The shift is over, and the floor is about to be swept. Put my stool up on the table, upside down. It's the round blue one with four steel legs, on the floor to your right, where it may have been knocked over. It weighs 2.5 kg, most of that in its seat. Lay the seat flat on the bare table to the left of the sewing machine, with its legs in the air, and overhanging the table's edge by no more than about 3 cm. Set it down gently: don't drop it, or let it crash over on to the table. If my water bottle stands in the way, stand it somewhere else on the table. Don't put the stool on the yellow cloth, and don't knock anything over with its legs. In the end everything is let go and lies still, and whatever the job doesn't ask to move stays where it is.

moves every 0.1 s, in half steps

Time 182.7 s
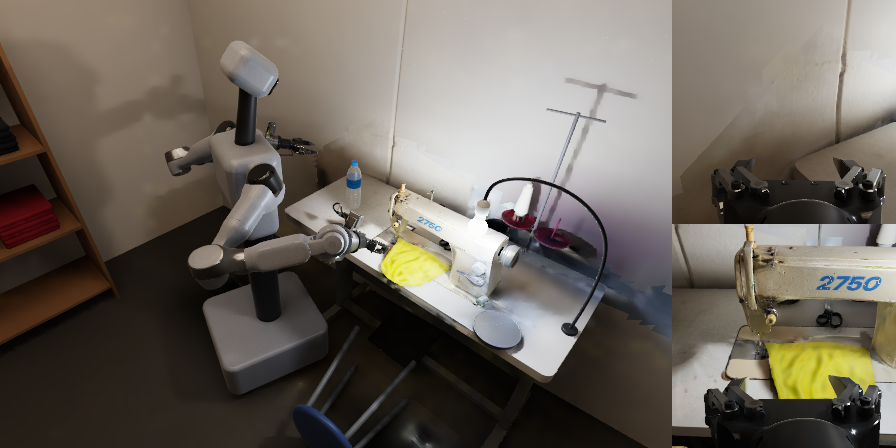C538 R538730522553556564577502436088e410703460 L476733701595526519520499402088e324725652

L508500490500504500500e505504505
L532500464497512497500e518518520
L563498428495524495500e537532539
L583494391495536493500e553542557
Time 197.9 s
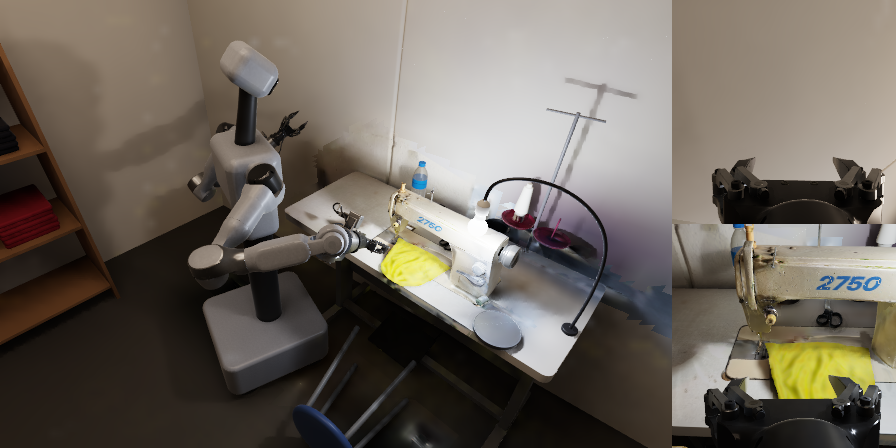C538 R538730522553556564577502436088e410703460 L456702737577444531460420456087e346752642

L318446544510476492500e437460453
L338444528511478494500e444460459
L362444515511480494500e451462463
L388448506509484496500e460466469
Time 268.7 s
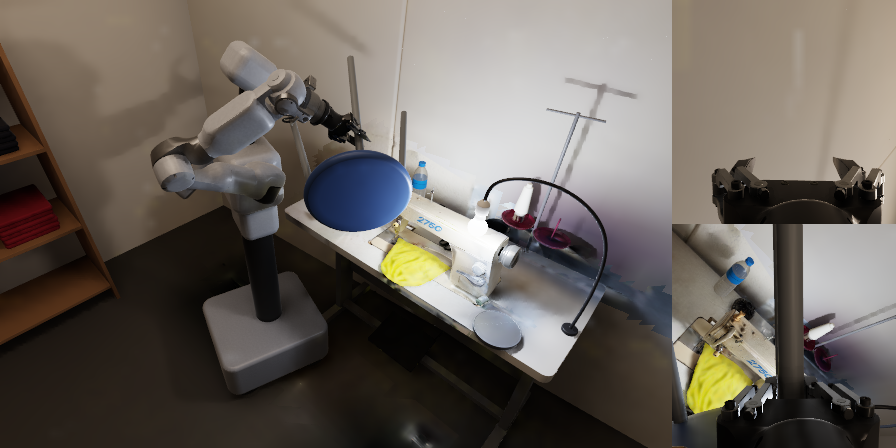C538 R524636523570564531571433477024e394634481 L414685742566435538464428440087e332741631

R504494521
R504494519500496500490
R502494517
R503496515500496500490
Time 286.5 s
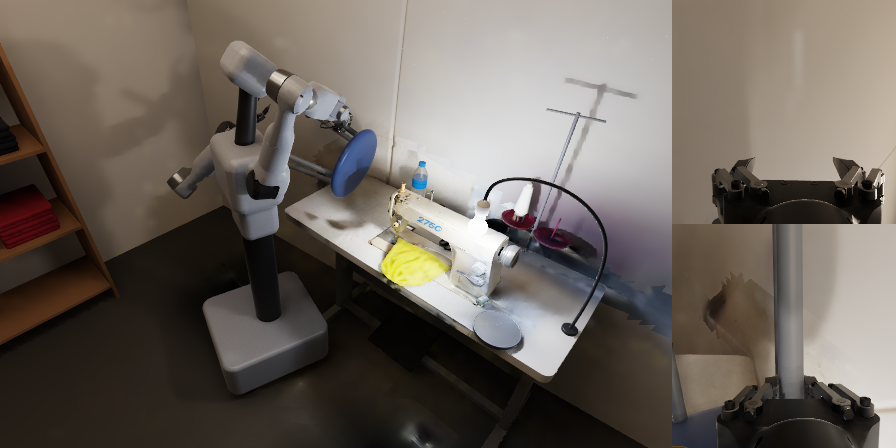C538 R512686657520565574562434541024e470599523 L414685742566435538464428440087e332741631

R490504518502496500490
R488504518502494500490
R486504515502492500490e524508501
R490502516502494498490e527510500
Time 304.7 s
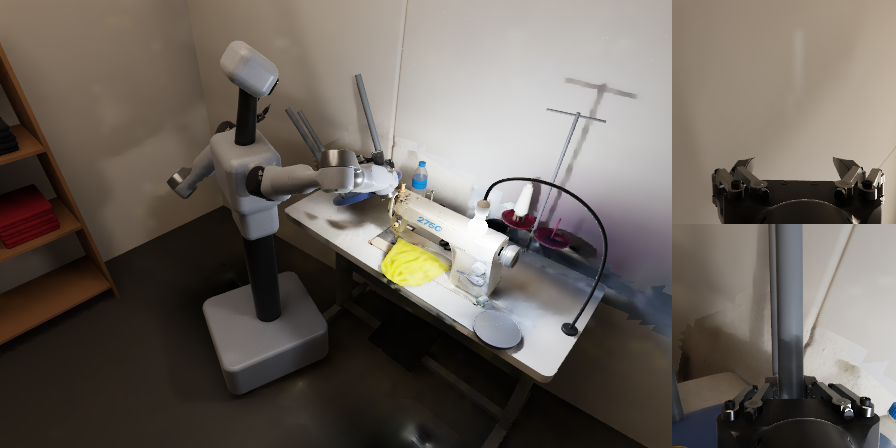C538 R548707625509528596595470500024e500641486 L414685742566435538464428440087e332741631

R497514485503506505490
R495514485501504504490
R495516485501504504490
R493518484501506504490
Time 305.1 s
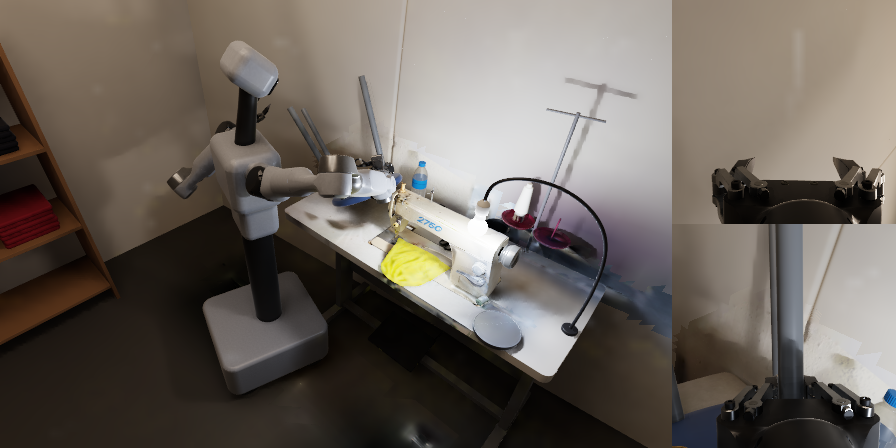C538 R549708622512526596596472495024e499643483 L414685742566435538464428440087e332741631

R494520482503508507490
R490524479500508508490
R488524481500506508490e491506486
R485526482501506506490e490506488
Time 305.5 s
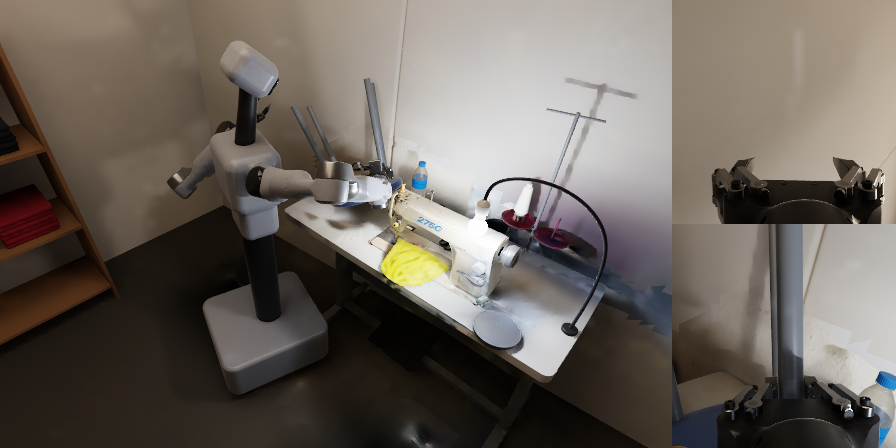C538 R549710618518524595596476488024e497645479 L414685742566435538464428440087e332741631

R483528482501506506490
R479530483498506508490
R475530484498504508490
R472532486498504508490
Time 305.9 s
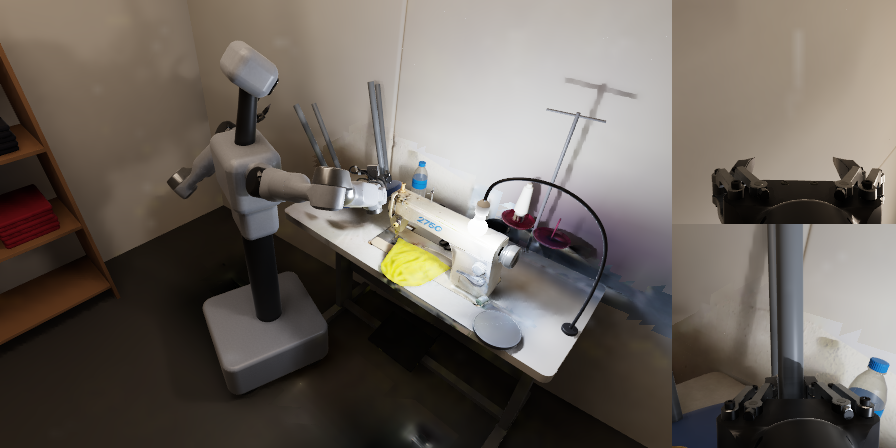C538 R549712615523522595596479481024e495648476 L414685742566435538464428440087e332741631

R470534485498502510490
R468536487498502510490
R466538488498502510490
R461538489496500509490
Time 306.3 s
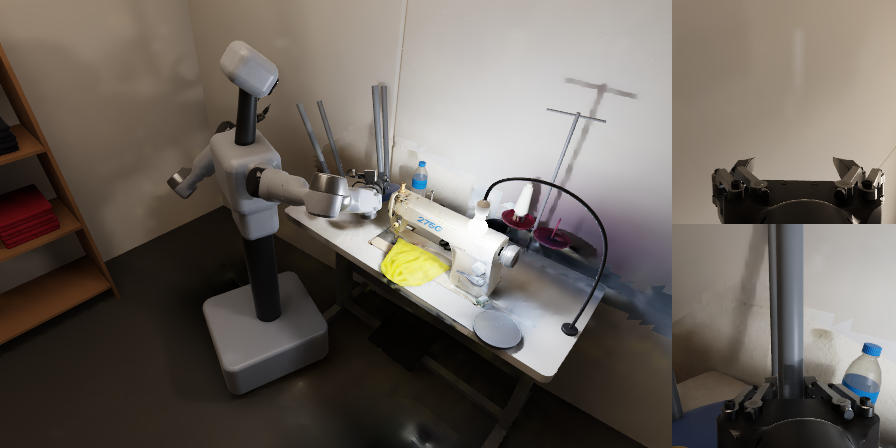C538 R548715611528522594596484476024e492651473 L414685742566435538464428440087e332741631

R461538489496500509490
R459538489496500509490
R459540491498500510490
R459538493498500508490
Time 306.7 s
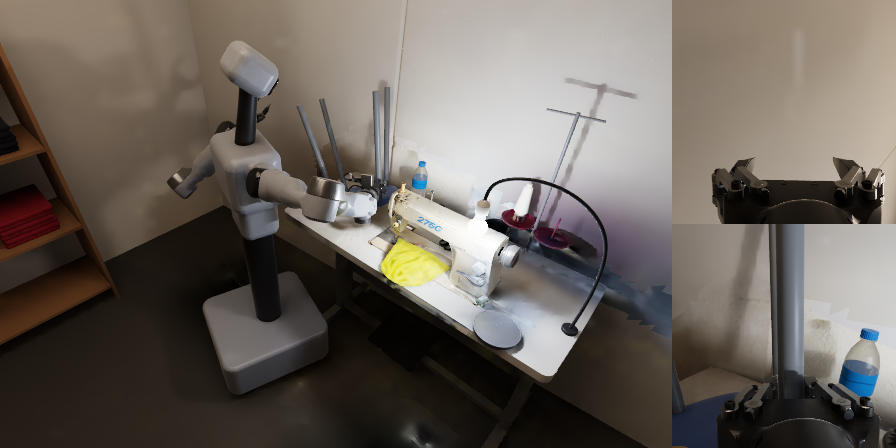C538 R546719608531522593595488471024e490652470 L414685742566435538464428440087e332741631

R459538491498500510490
R459536493498498510490
R461534493498498510490
R461534493498498508490
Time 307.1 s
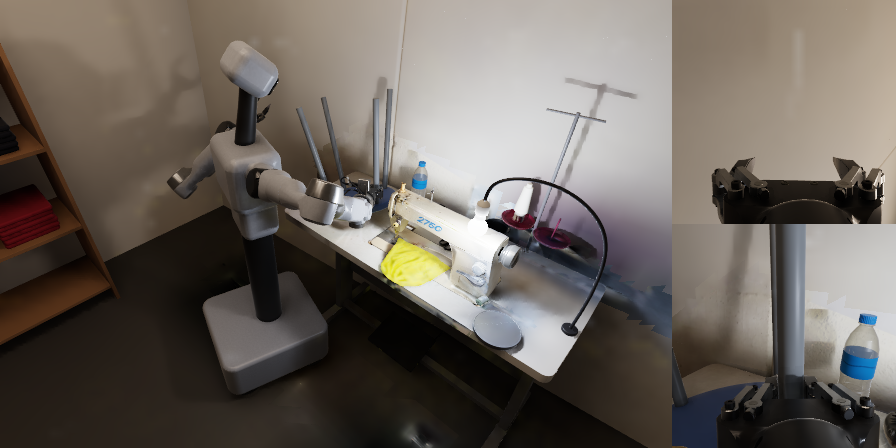C538 R544723606533523592594492468024e489653469 L414685742566435538464428440087e332741631

R460534495498498508490
R460536495498498510490
R462536496498498510490
R464536496500496510490
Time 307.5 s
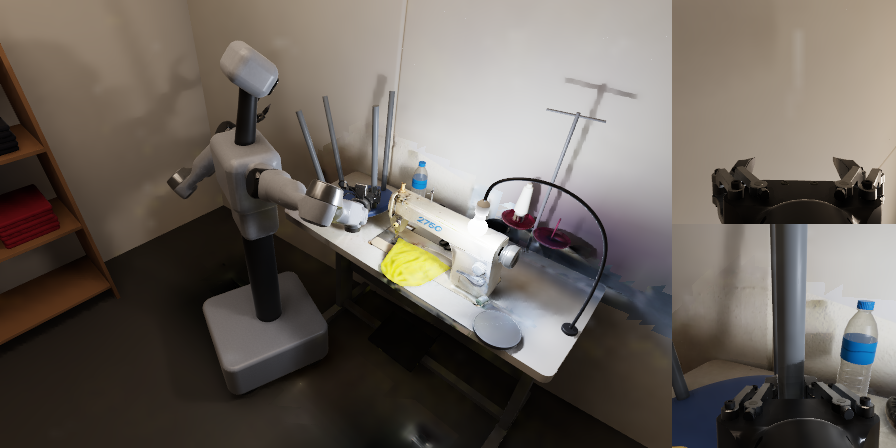C538 R542727604535523591594496465024e489654469 L414685742566435538464428440087e332741631

R464536496500496510490
R464536496500496510490
R466536497500496508490
R466538497500494508490e495532487
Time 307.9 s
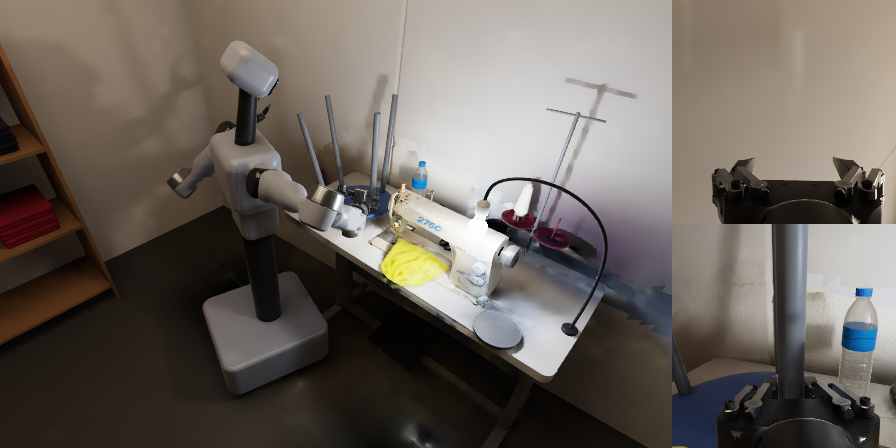C538 R540731602535523591593501464024e489658468 L414685742566435538464428440087e332741631

R470538496500494510490e493534486
R474534498500494508490
R476530499503494507490
R476530499502494509490
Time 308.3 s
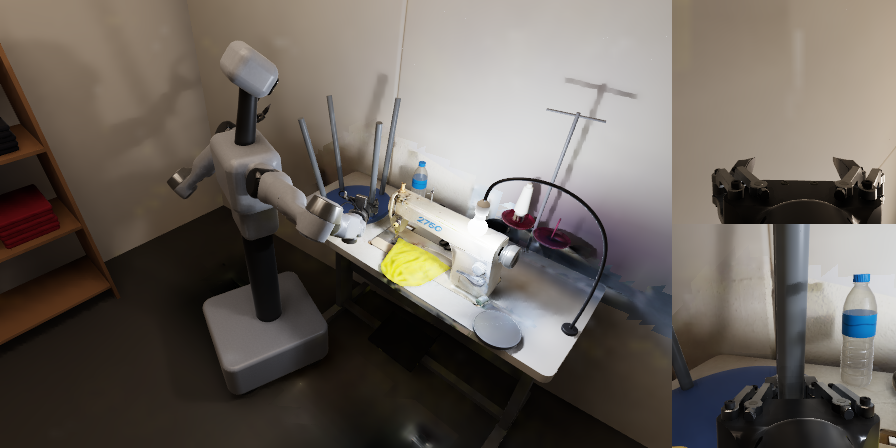C538 R540736601534522592593506464024e488664465 L414685742566435538464428440087e332741631

R476528499500494508490
R475524501501494506490
R475524503501494504490
R475524503501494504490
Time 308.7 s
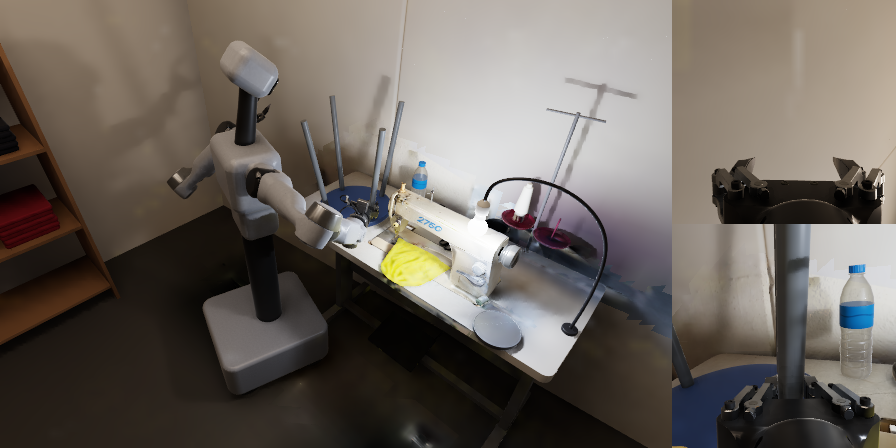C538 R540739599533521592593509464024e487669464 L414685742566435538464428440087e332741631

R477522503501494506490
R477522503501494506490
R477522503501494504490
R475520503501492504490
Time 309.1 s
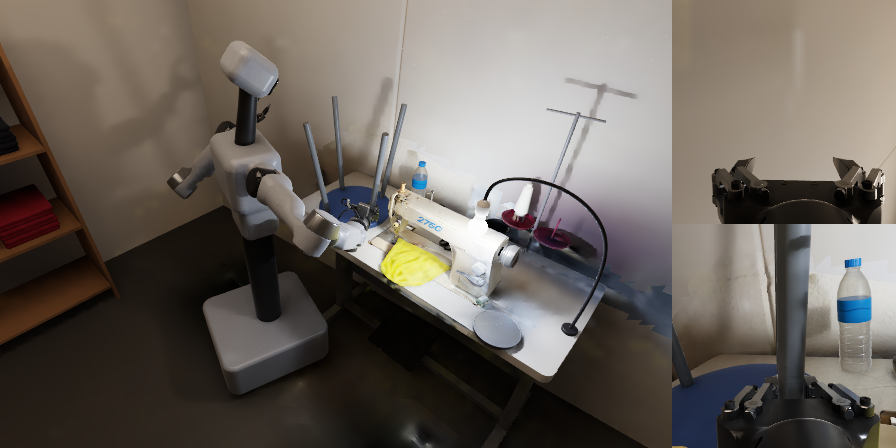C538 R541741599533519593593512465024e485674462 L414685742566435538464428440087e332741631

R475518503499492504490
R477518503499494504490
R477518503499494504490
R477518503499494504490
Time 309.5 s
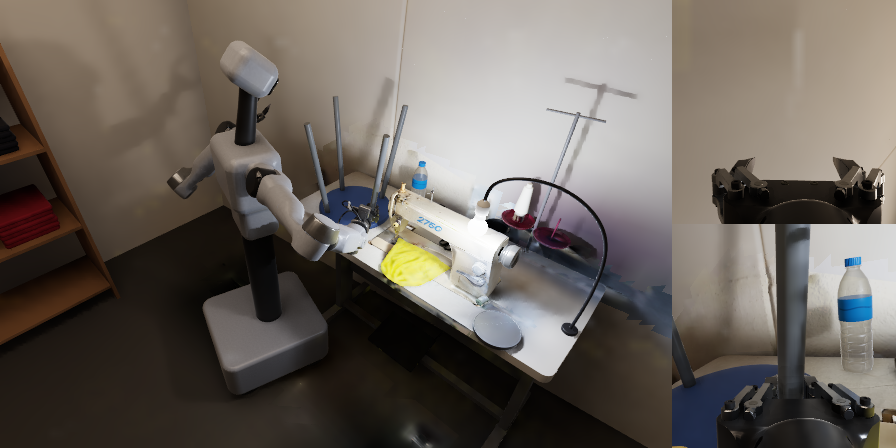C538 R541742599532518593593513466024e484677461 L414685742566435538464428440087e332741631

R477520503499496504490
R477520503497496503490
R477522503497496503490
R475522501497494505490
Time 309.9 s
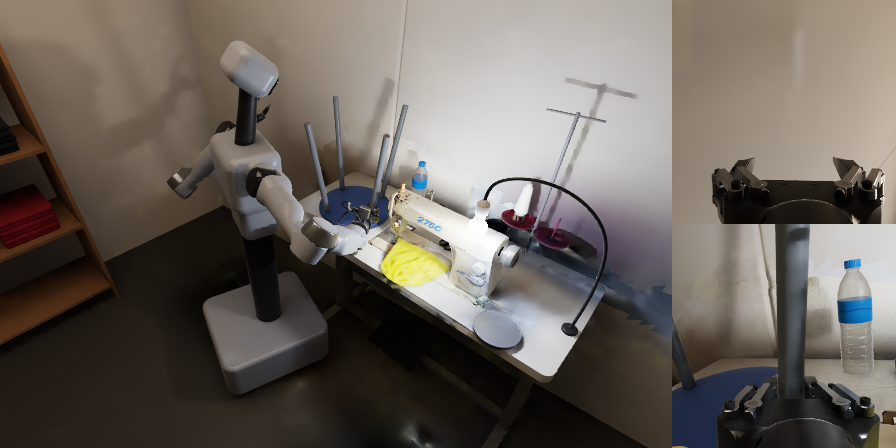C538 R541741599532516593593514466024e484679461 L414685742566435538464428440087e332741631

R475522501495494505490
R475522501495496505490
R477522501495496505490
R477520501497496503490
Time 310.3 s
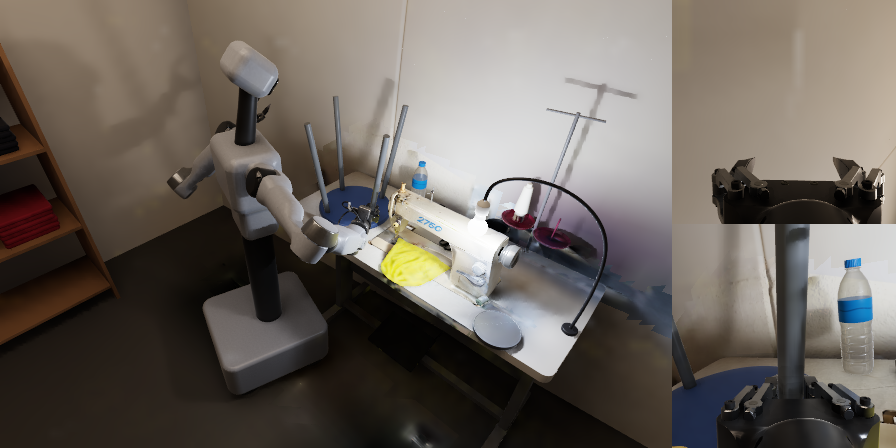C538 R541742599532516593593514466024e484678461 L414685742566435538464428440087e332741631

R479520502497496503490
R479520502495496503490
R479520502495496505490
R480520500495496505490
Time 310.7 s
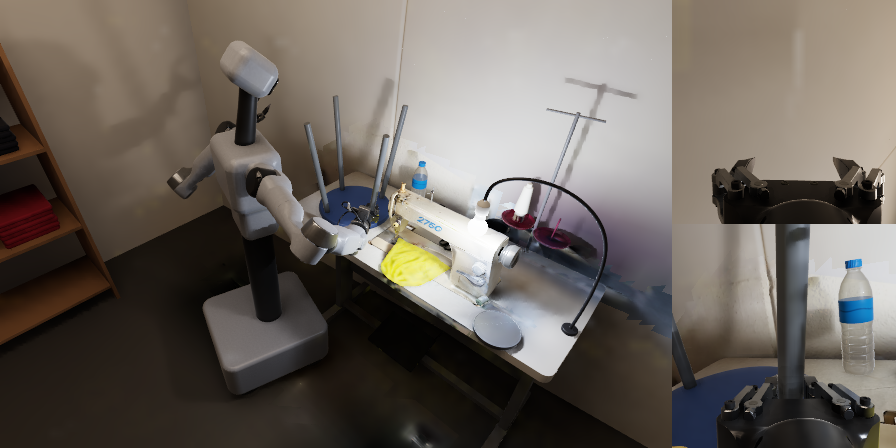C538 R540742599532516593593513466024e483679461 L414685742566435538464428440087e332741631

R480520500495496505490
R482518500497496503490
R482518500497496503490
R482518500497496503490
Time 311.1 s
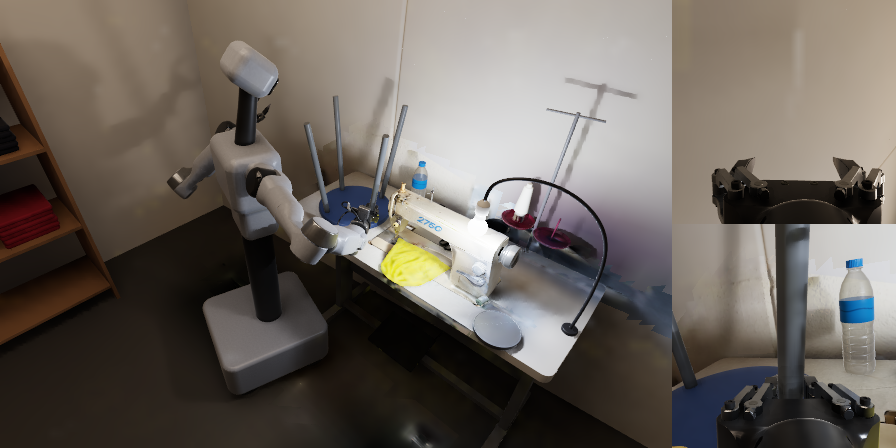C538 R540742599531516594593513466024e484679461 L414685742566435538464428440087e332741631

R484518500495496505490
R484518500495496505490
R484518500497496503490
R484518500
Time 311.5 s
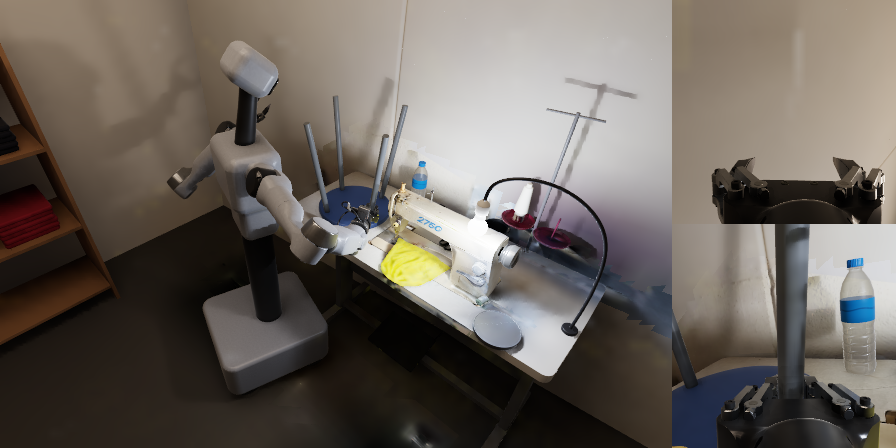C538 R540742599531516594593514467024e484679461 L414685742566435538464428440087e332741631

R484518499497498503490
R484518499495498505490
R484518499495496505490
R486518499497496503490
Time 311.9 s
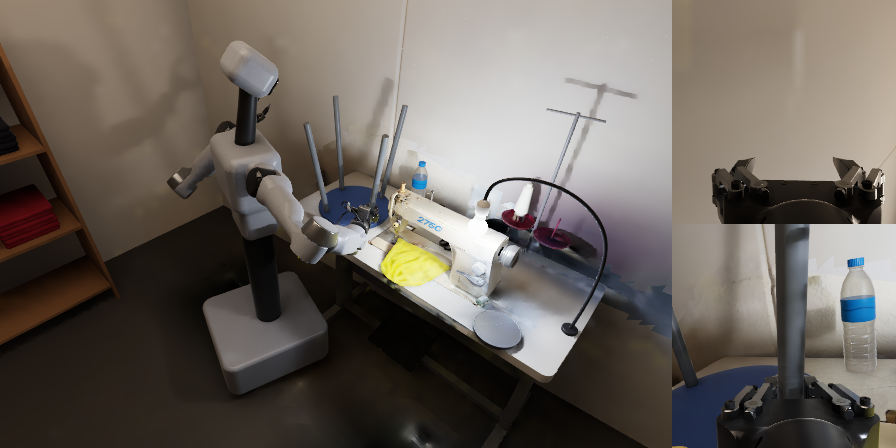C538 R540742599531516594593514467024e484679461 L414685742566435538464428440087e332741631

R486518499
R486518499
R486518499495498505490
R486518499495498505490
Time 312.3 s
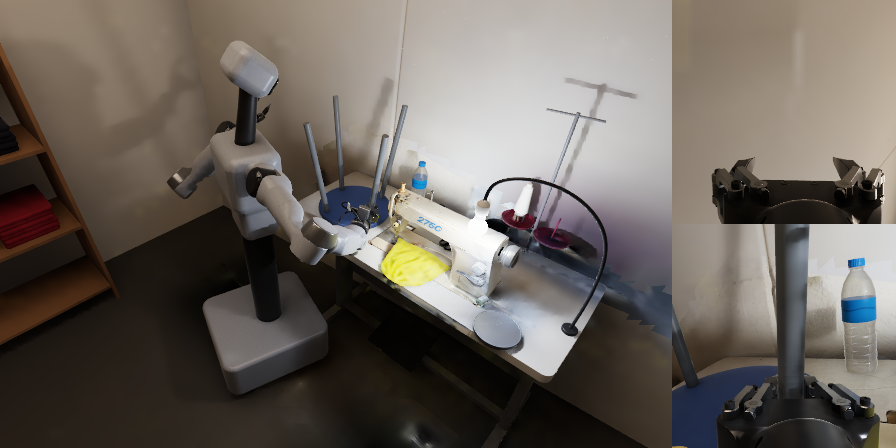C538 R540742599531516594593513467024e483679461 L414685742566435538464428440087e332741631

R486518499
R486516499
R486516499
R486518499
